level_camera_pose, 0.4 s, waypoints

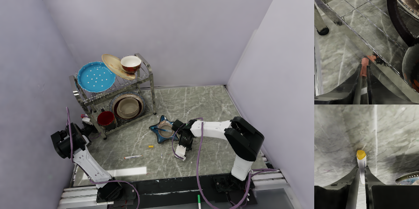R 158 838 363, 0 100 2, -93 -1 36, 11. L -451 827 507, 25 21 94, 97 1 -26, 9. Camera 850, -2 78 63, 100 3 0
R540709341500600502407499536011 L387707377525521594597501474009

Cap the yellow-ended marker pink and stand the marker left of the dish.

R542708338502600498407503537000 L392704367525520595597501474000
